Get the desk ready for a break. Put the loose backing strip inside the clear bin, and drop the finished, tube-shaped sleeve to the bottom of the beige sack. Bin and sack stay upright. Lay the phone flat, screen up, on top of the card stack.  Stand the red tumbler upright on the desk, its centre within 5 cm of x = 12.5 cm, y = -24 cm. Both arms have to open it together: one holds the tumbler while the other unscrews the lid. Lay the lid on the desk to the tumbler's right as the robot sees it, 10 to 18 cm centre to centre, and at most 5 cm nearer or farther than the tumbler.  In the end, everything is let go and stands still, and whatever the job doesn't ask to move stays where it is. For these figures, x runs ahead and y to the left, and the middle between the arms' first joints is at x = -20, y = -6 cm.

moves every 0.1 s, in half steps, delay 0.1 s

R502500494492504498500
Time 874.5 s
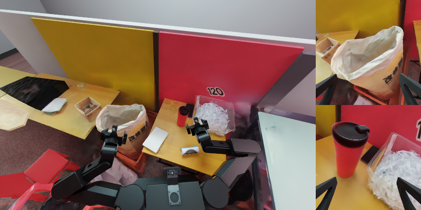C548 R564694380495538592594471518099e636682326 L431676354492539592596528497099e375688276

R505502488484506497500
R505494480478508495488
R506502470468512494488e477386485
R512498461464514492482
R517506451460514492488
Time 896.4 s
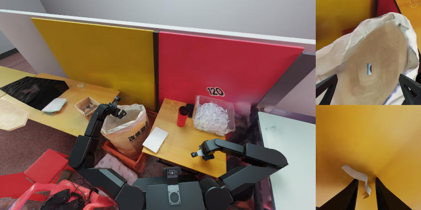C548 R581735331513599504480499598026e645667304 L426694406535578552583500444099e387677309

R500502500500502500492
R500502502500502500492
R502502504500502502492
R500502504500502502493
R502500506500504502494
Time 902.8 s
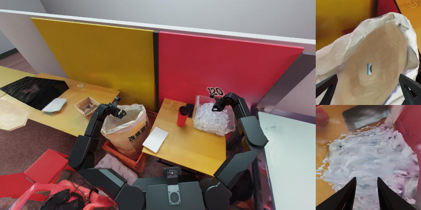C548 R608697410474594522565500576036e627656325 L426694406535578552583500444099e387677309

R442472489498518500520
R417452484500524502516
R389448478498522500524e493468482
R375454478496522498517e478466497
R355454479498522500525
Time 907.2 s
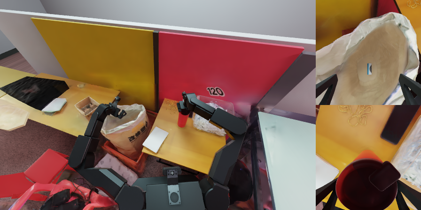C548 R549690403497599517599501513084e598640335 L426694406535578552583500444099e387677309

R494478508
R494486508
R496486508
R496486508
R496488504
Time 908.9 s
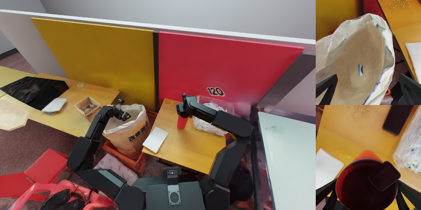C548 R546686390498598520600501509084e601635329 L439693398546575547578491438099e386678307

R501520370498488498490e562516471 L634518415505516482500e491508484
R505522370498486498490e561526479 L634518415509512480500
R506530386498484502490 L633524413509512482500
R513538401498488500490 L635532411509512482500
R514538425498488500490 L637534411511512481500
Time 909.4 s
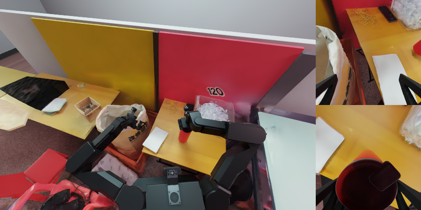C548 R546688362497598520599501514084e612637321 L468695382562560551573481434099e384680305

R513536443496488500490 L643530409515514479500
R512530463496494500490 L651534405517518481500
R509528472 L651538404519520481500
R507518484e513524513 L645538403523522481500
R507514488e513524511 L641544401523526483500
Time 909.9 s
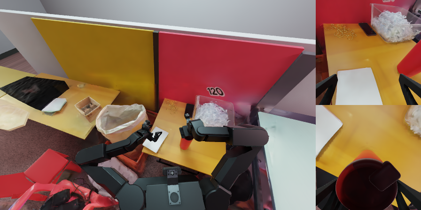C548 R548693353497598520598500519084e617640321 L498700368572534560568480430099e391687318

R506514494 L631554400525530487500e593568605
R506512492 L625556402525532489500e603572597
R506510492 L600556417518532491500
R506508492 L584546428520532495500
R506506496 L552536457514520499500
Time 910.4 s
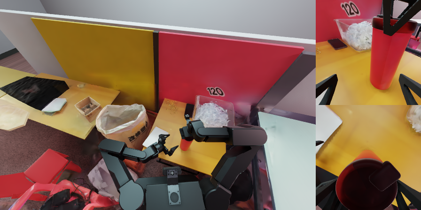C548 R548694352496598519598500520084e617642322 L526709350587508549550495413099e411700340

R502506498 L540532470508514502500
R502504498 L523516487506508500500
L512514499
L506506504
L506506504
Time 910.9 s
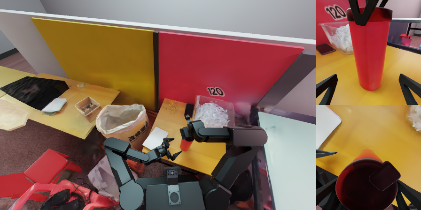C548 R548694352496598519598500520084e618642322 L532713344591505542542501409099e417701343

L506506504
L506506502
L504504500
L504504498
hold
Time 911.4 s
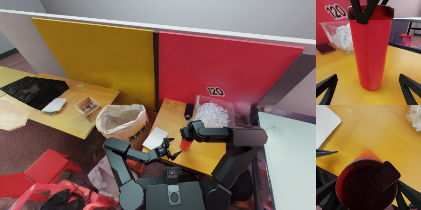C548 R548694352496598519598501520084e618642322 L532713345591505542542501409099e417702343

hold
hold
hold
L516504505
L532510510
L553518519
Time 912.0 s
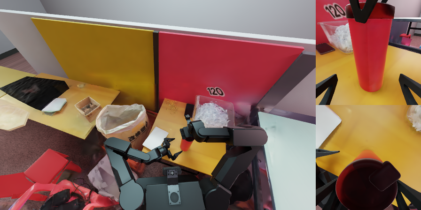C548 R548694352496598519598501520084e618642322 L534714345591505541541500409099e420702345

L563522525
L563520531500496502500
L557516531
L541508524e537516512
L527504521e524516505
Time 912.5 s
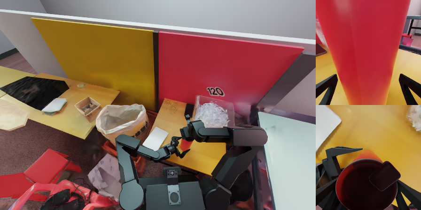C548 R548694352496598519598501520084e618642322 L550719350591506542542501409099e435706351

L511498513
L504490508
L500490504
L500490504
L500490504502500498460
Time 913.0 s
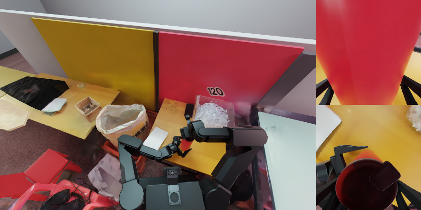C548 R548694352496598519598501520084e618642322 L551720351590507542542500409099e437708352

L500492504500500498460
L498494504500498498460
L498496502500500500460
L498496500500500500460
L498494502500498498460
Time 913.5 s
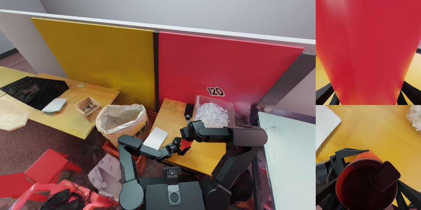C548 R549694352496598519598501519084e619643321 L552719352591507542542500409074e437708352

L498496500
hold
R498500500500482500490
R498500500500464500490
R502500498500444500490 L502496498
R502500498498428500490 L500496498
R504502500496426502490
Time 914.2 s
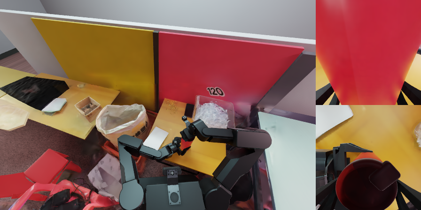C548 R548694351490598518585499553084e624646319 L551719351590506542542500409075e437708352

R504500506496428502490
R506500508496428502490e520524495 L500498504
R506500508496428502490e508512498 L500498504
R507500510494430500490 L500498504
R505496512494430500490 L498498506
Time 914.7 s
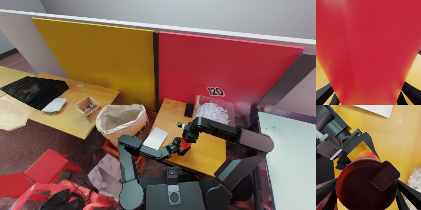C548 R548694350481598505515498599084e629652318 L552719350591506541541500409075e438708352

R503484514494438502490e470464506 L496500508
R501472516496446498490 L496498508
R501456520502474498490 L496498510
R499452520 L496498510
R501466514e481460481 L496500506
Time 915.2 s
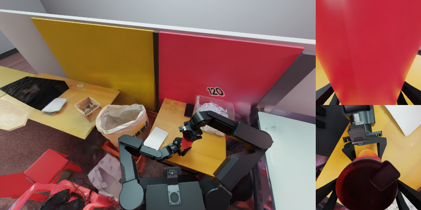C548 R549689349480598493474502597084e625646319 L552719351591506541542499409075e438708352

R499480514e485474489 L496502504
R495494512 L496502504
R493494512 L498502504
R493494512
R496494510
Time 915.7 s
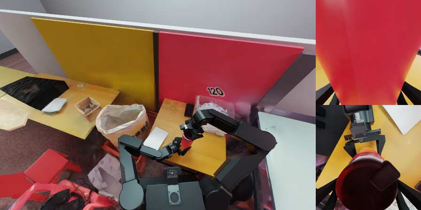C548 R549687350481598494476501597084e624643316 L552719351591506542542499409075e438708352

R496496506
R498496504
R498498502
hold
hold
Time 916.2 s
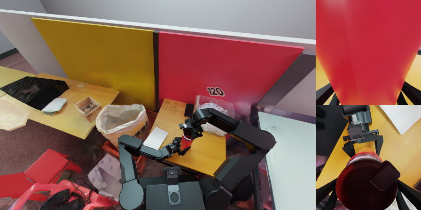C548 R549686351481598494476501597084e624643316 L552719351590506542542499409074e438708352

hold
R518494505502510502490 L500506500
R534490510502518506490 L500510498
R573486518505538512490 L500510498
R605488525507556518490e577524406 L500508498
R617514520505564514490e579536400 L500506498500502502527
R610538510502568504490 L500506498500502502527
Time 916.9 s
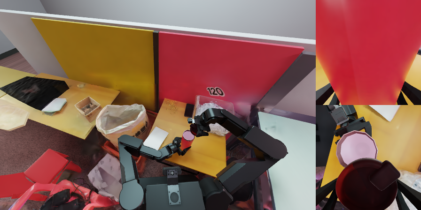C548 R566683357472596508516496599084e634647304 L552719351591505542542500409076e437708352

R575584490494562500490 L500506500500500502523
R553614477488560493490 L500506500500500502505
R526622467486550491490 L482500491500504502500
R512622467488546491490e526556505 L465496484500508504500
R504620468490544494490e521558519 L426486468500514506500
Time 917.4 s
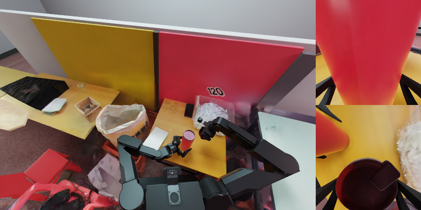C548 R579704358481597516566500575084e643656294 L550720351591506541541500409099e433707350

R494620466490540499490 L403474443502522506500
R495598472494536496490 L383466434504522506500
R497586476494532496490 L379466432502524506500
R495574478494524496490e502538536 L379464428502522502500e356460371
R491556480496516496490e502542534 L379466436504516500500e369468351
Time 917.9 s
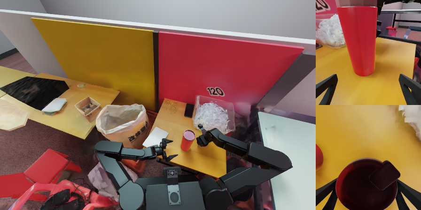C548 R581730356492598517592501539084e645664301 L521715338597512521521503402099e400696327

R487536483500508502490 L387478430500512500500
R493518488500504500490 L393486431498506500500
R492508492 L413486436
R491506490 L429492444496500498500
R493506490500496502518e506518500 L456494454
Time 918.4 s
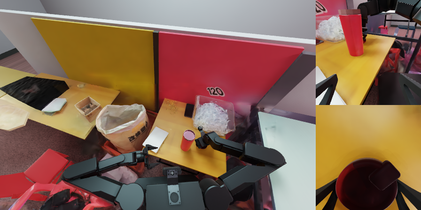C548 R581735355493598518595501532084e645668305 L495712324598512515515502401099e378690293

R493504490500496502518e506520500 L470496466
R495506490500496500516 L491496474
R500504492 L499498484
R501506490 L507498484
R500504492 L507498484
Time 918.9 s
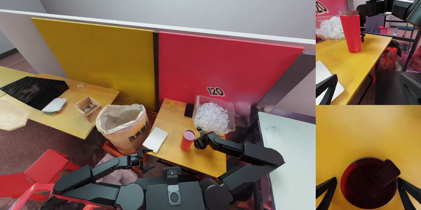C548 R579735355492598518594501534099e645670306 L491712322598512516516501401099e376688282

R500504492 L507498484
R502504494 L507498484
R500504494 L505498488
R502504494 L504498492
R500504494 L502500496
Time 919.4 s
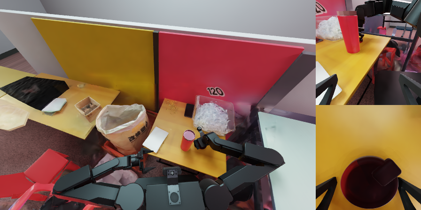C548 R579735355492598519594501534100e645670306 L491712320598512515515501401099e376688282

R500504496
R500504496
R500504496
R504484496500502500500
R510466495502504500500
R516418505512508501500
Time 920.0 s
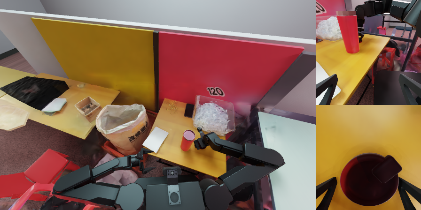C548 R580735353493598516594501534100e645670305 L491712320598512515515501401099e376688282

R517380515522510501500
R504356536526508501500
R500356546522508499500
R484360575518506499500
R467364598514502499500e438398535
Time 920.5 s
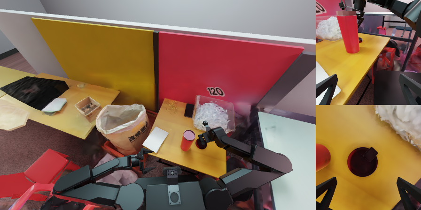C548 R583707357497596527596495528100e643661300 L491712320598512515515501401099e376688282

R452390614508502498500e417392556
R453404628508504494500
R443440629498500498500
R439460633494500500500
R435480633492500502500e387460590
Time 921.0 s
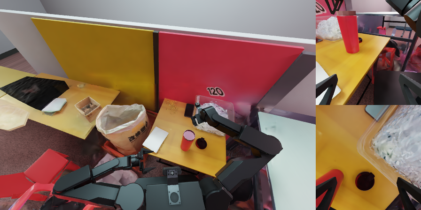C548 R569691384500597525594492533100e624645316 L491712320598512515515501401099e376688282

R433486635494500502500e381472588
R445506635496502498500
R445526633492504502500
R454544626492504504500
R456548624496506506500
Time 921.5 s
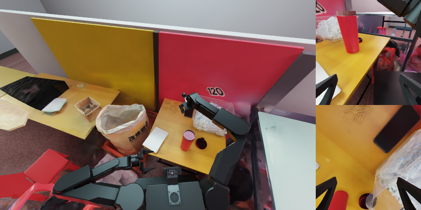C548 R554700413499599514592495539100e599647339 L491712320598512515515501401099e376688282

R472566609496510508500
R483578599498512508500
R500580574499514510500
R511576557503516510500
R518554533503512510500
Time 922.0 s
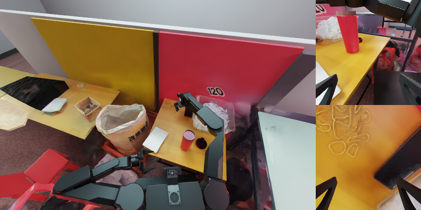C548 R552724431496600508594502534100e584663354 L491712320598512515515501401099e376688282

R521540519506512508500
R513518513506510508500
R516506507504506506500
R500496506504502504500
R490490503
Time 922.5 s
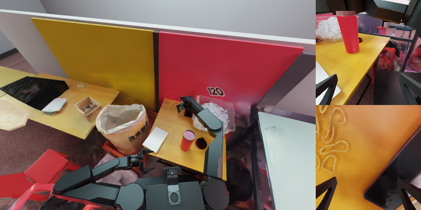C548 R557732433493599510596504528100e586669355 L491712320598512515515501401099e376688282

R488488503
R488488503
R488488503
R490488503
R492488504
R496492504
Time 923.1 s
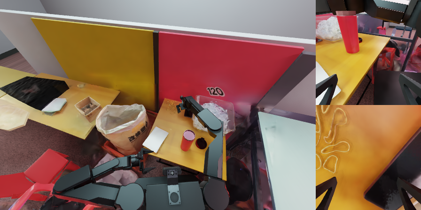C548 R556732433492599510596505528100e586669355 L491712320598512515515501401099e376688282

R498496502
R500496502
R500496502
R500496502
R500496502
R500496502
hold
R494498500
R488502497504500500500
R486506497
R486510491
R496512496
R498514496
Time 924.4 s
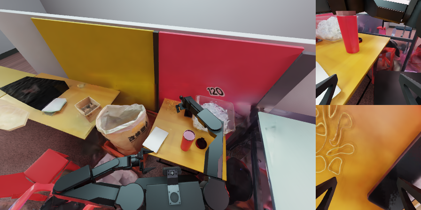C548 R554732434491599513596505527100e586669355 L491712320598512515515501401099e376688282

R498516496
R498518496
R496518492
R493520488
R483522475
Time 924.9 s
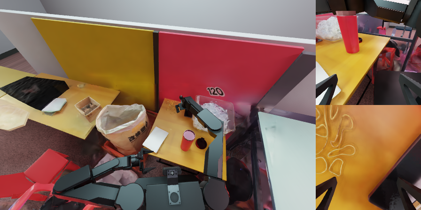C548 R553732434491599514596505527100e586668355 L491712320598512515515501401099e376688282

R474524465
R462526454494496500500
R456526452494496500500
R454528452494494500500e510512501
R452528450492494500500e510514503
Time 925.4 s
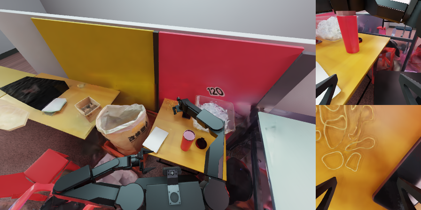C548 R544732427491598515597505525100e587667354 L491712320598512515515501401099e376688282

R460532454494494500500
R468534460494494498500
R474538463494494498500
R483538471494496498500
R486538469492496498500
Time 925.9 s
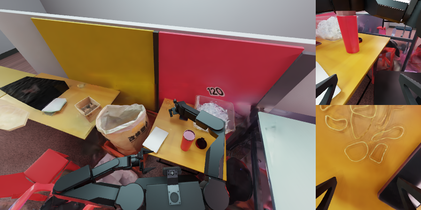C548 R537732422490598516597505525100e588666354 L491712320598512515515501401099e376688282

R486538469492496498500
R482538467490494497500
R482536467490494497500
R480534469490494497500e500522508
R478534467492494498500e498524508
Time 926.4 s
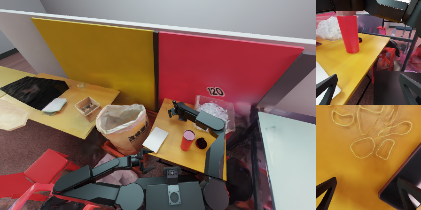C548 R536732420490598516597505525100e588666354 L491712320598512515515501401099e376688282

R479540475494494498500
R487538477492494498500
R491538482494496496500
R491540482494496496500
R491542480492494498500
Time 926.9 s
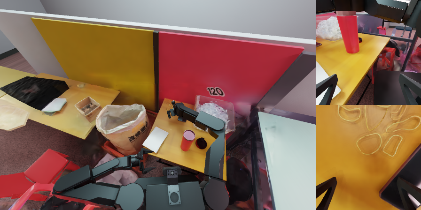C548 R534732418490598516597506525100e588667354 L491712320598512515515501401099e376688282

R500500500500500500500
hold
hold
R500506498
R500506498
R500504498
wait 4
R500488498
R498474498
R512470503494510494500
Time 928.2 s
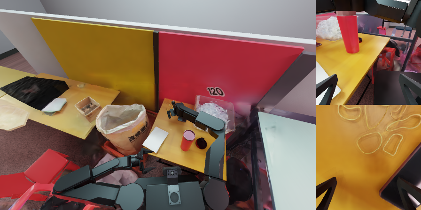C548 R534732418490598515597506525100e588667354 L491712320598512515515501401099e376688282

R524466507491522490500
R549476519489538489500
R577488524485550489500
R591504525490554494500
R583508524498554498500
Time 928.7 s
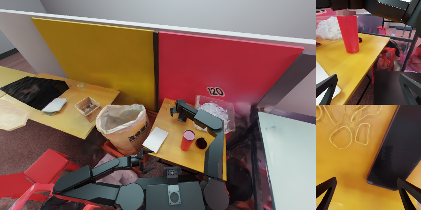C548 R544729418501600503600500497100e585664354 L491712320598512515515501401099e376688282

R552512509502540502500
R540512508504532502500
R522514501500516502500
R510508501
R508502502
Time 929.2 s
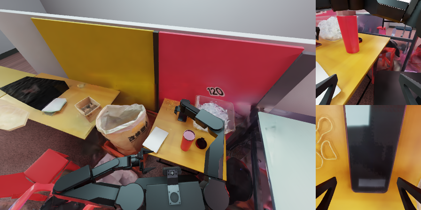C548 R552730419502600504596499472100e586665354 L491712320598512515515501401099e376688282

R508500502
R508500502
R508500502
R508500502
R508500502
R506502500
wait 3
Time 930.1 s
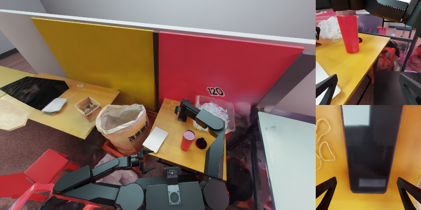C548 R553730420501600504596500471100e587665354 L491712320598512515515501401099e376688282

hold
R500506500
R502512500
R502512498
R502512498500502500500
R502512500
R498512498
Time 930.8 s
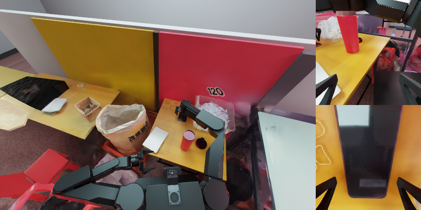C548 R554733420501600504595500470100e587667354 L491712320598512515515501401099e376688282

R498514498
R498514498
R498510498
R498510494
R498512492e512516503
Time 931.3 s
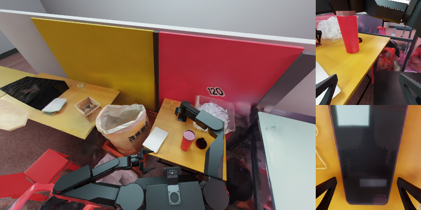C548 R554735420501600505595500469100e588668355 L491712320598512515515501401099e376688282

R496512492e510518503
R496520492
R500500500500500500500
hold
hold
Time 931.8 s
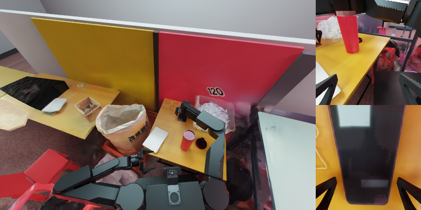C548 R554735420500600505595502468100e589670355 L491712320598512515515501401099e376688282

hold
R500500500500500500460
R500500502500500500460
R498500502500500500460
R498502500500500500460
R496502500500498500460
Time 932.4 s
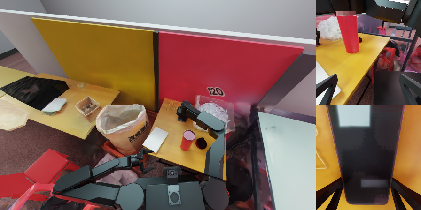C548 R554735420500600505595502468077e589670355 L491712320598512515515501401099e376688282

R498502500500498500460
R492480502
R484460503
R482448509
R475442517506500498490
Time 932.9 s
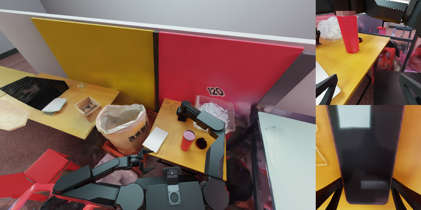C548 R553734419499600502595501469077e589669355 L491712320598512515515501401099e376688282

R485450515508502498490
R497468512506502498490
R504480508
R506482508
R502482508
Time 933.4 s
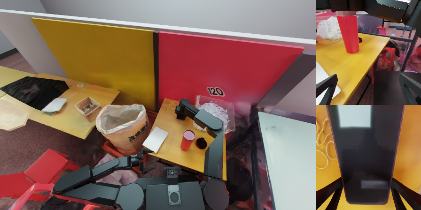C548 R550729420500600503595501469077e585666355 L491712320598512515515501401099e376688282

R502482508
R502482508
R498486504
R498494502
hold
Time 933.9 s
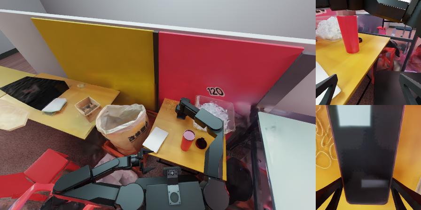C548 R550727421500600504595502468077e585665354 L491712320598512515515501401099e376688282

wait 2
R492496494500490498490
R485490487498480496490
R466482468496460494490
R450478455494442492490
R441480443496434492490
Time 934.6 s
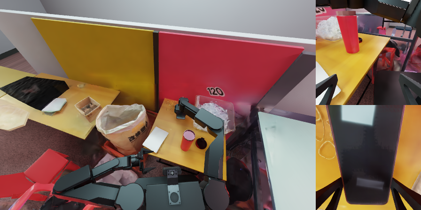C548 R545723417503600503600498494077e585661353 L491712320598512515515501401099e376688282

R445484443501432490490e497458482
R443492437500430492490e499458480
R447494437502432492490
R443502437504430494490
R445506437504430494490
